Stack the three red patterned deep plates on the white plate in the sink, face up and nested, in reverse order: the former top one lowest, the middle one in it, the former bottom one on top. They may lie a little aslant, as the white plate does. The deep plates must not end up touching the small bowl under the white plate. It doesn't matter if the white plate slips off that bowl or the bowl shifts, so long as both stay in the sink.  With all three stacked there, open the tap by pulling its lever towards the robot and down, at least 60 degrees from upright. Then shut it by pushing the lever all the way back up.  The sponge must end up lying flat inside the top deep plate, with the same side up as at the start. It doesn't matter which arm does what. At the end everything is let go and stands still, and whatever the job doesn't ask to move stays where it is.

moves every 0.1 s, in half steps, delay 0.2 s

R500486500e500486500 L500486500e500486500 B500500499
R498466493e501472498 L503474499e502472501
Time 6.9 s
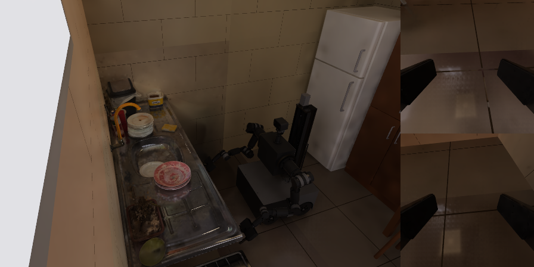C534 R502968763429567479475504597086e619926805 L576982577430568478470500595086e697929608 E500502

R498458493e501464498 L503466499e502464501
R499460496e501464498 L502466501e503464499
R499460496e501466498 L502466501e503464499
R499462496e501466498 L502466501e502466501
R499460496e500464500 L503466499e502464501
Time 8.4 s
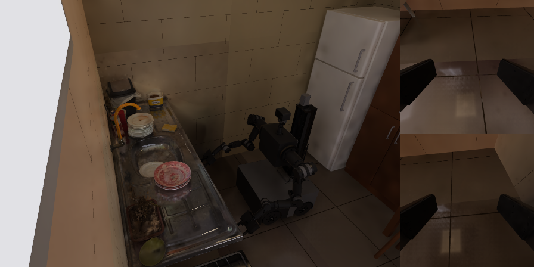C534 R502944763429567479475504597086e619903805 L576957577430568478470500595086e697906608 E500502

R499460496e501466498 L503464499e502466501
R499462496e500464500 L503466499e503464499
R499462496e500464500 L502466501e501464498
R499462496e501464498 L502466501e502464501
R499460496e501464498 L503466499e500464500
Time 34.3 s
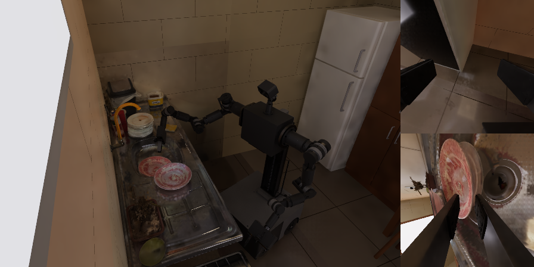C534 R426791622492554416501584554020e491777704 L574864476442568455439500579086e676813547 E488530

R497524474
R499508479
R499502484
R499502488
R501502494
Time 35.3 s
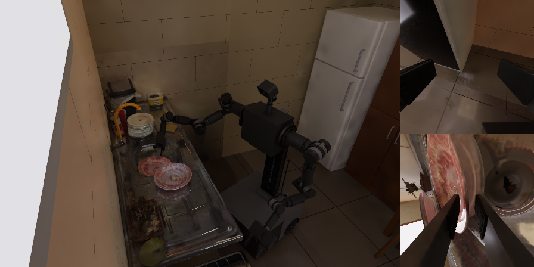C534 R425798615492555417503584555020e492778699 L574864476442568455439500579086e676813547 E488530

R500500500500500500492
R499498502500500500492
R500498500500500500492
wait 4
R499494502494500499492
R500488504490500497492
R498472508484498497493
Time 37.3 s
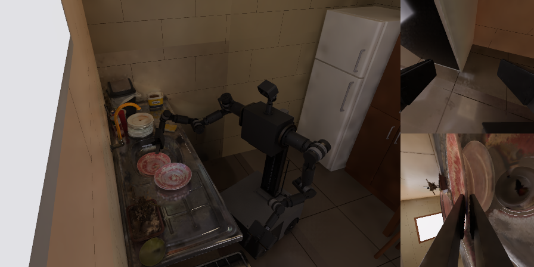C534 R423791617494538408504593538005e492779703 L574864476442568455439500579086e676813547 E488530

hold
hold
hold
R499500502507500499514
R499504502513500500511
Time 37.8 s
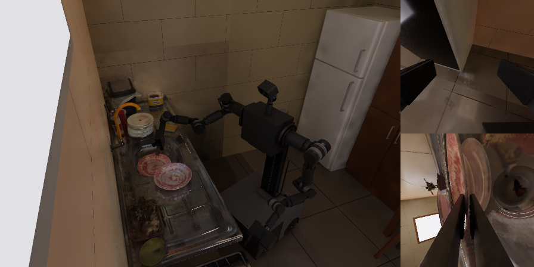C534 R423794617493538408503592538005e492779703 L574864476442568455439500579086e676813547 E488530

R499506502515500501500
R502510501518500500500
R501508503520500501500
R500508504518500500500
R500504513513500500500
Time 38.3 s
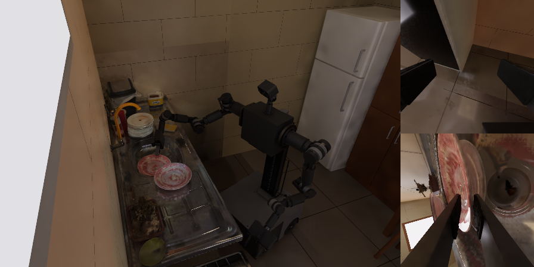C534 R423795617493550413504587549016e490776703 L574864476442568455439500579086e676813547 E488530

R502502523509498500500
R501490529506500501500
R500476531
R501478525
R502480519
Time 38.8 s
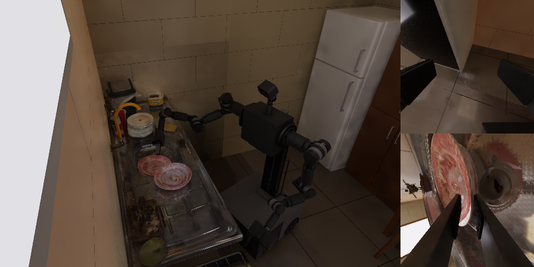C534 R423794622493558419504582558016e489773704 L574864476442568455439500579086e676813547 E488530

R502488510e494488513
R500496504e496490509
hold
hold
hold
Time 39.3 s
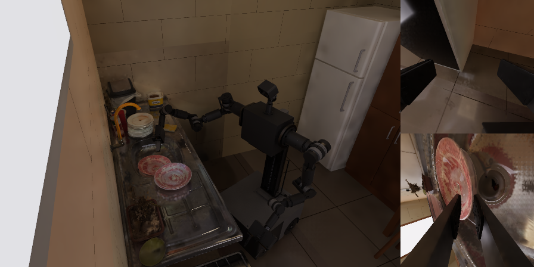C534 R424790626493558419504581558016e488772707 L574864476442568455439500579086e676813547 E488530

R500488500501500498504
R501476503498502499500
R501446507496508500500
R501424512496510500500
R511426501495510502500
R520430490496510500500
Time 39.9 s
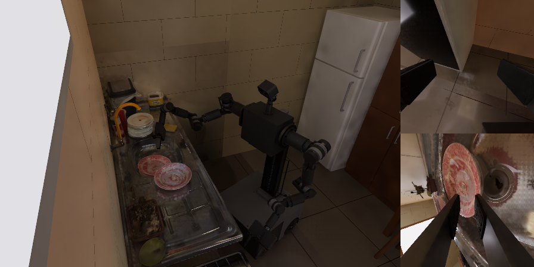C534 R424782627491557418507582556019e488771707 L574864476442568455439500579086e676813547 E488530

R545454466
R564478444
R582492426
R593496416502500501500
R595496413504500500500
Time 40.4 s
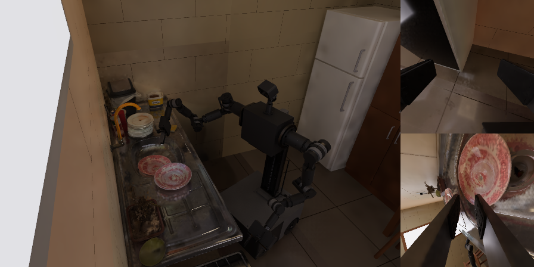C534 R435769618485554417511584553019e489773705 L574864476442568455439500579086e676813547 E488530

R594494414
R591494417
R584496418502498501500
R552504425504498500500
R520512430506500501500
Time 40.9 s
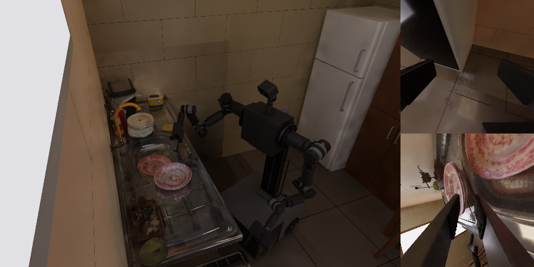C534 R462768593485557419511582556019e493777692 L574864476442568455439500579086e676813547 E488530

R505512449504500500500
R499508469e509494467
R498504486e509498478
R502500496
hold
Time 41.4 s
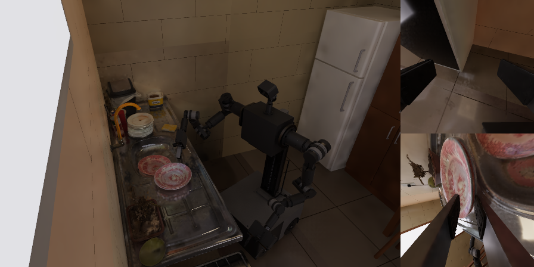C534 R465770581486559421511581558019e496776682 L574864476442568455439500579086e676813547 E488530

hold
R497512492502500501500
R494522486
R493528481
R492530480
R495520482
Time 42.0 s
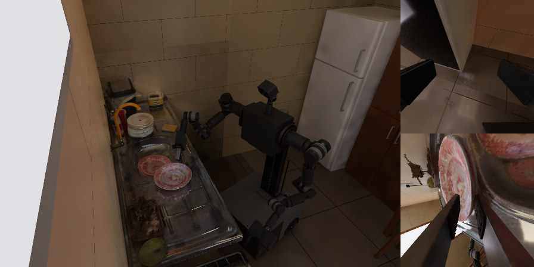C534 R463773579486559421511580558019e497776680 L574864476442568455439500579086e676813547 E488530

R497508483
R498504486e509500482
R499504488e509500482
R499502493
hold
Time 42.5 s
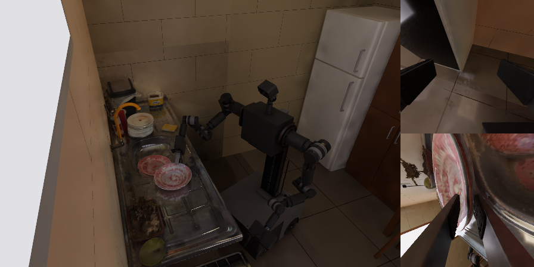C534 R462778575486560421511580559019e499777678 L574864476442568455439500579086e676813547 E488530

hold
hold
hold
R500498500502500501481
R500498500502500501481
R500500500500500500492
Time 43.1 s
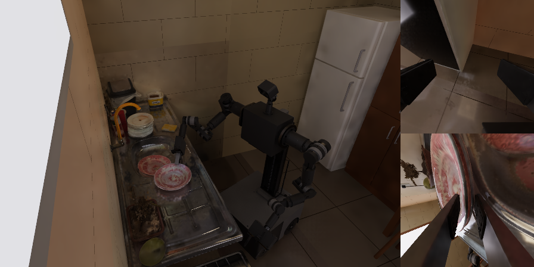C534 R462778574486560421511580559014e499778677 L574864476442568455439500579086e676813547 E488530

R500500500500500500492
R500498500500500500492
hold
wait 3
R503506504500502500514
R503512508497502501512
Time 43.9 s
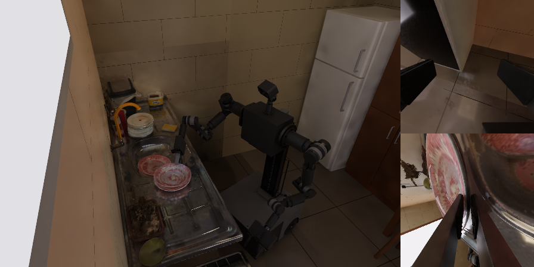C534 R462778574485560422511580559009e499778677 L574864476442568455439500579086e676813547 E488530

R500512509
R501510507
R501502507
R500496509
R501490512
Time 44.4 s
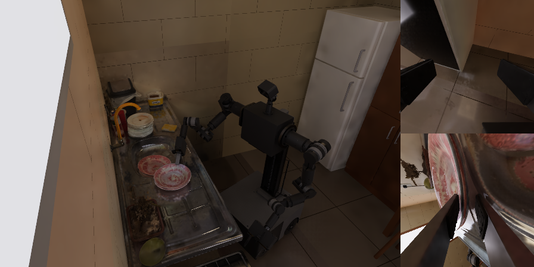C534 R463780575485559421511581558021e500780679 L574864476442568455439500579086e676813547 E488530

R502486514
R502482514
R502478514
R502480510e501494489
R502482505e502494486
